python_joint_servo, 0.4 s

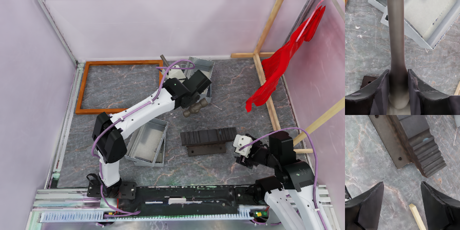R joints 17 25 36 -54 -29 -48, 141 -198 170, 46 66 -60, 89 -34 32, 55. L joints -50 107 103 -57 -33 -76, 341 2 217, 67 4 -74, 44 -83 35, 26. Camera -165 30 998, 48 4 -88, 5 -100 -2
right.servo_j([0.292, 0.437, 0.626, -0.938, -0.513, -0.838])
right.gripper.move(0.055)
left.servo_j([-0.867, 1.866, 1.792, -1.000, -0.573, -1.325])
left.gripper.move(0.026)

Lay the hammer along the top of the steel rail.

left.servo_j([-0.890, 1.767, 1.707, -0.928, -0.396, -0.879])
left.gripper.move(0.000)
